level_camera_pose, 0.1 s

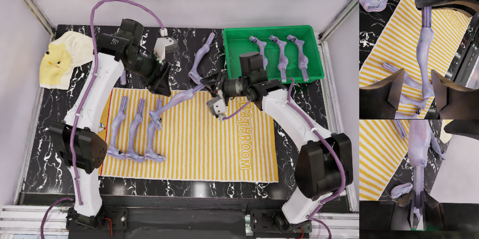R 86 767 374, -87 47 13, -37 -81 45, 12. L -40 729 342, 73 68 -1, 44 -48 -76, 51. Camera 911, 1 95 31, 100 -1 0
R522692343413547513463419545012 L490682335573568499544452424051

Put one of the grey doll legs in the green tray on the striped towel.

R521692342412546510463419545000 L490681334573568497543451424052
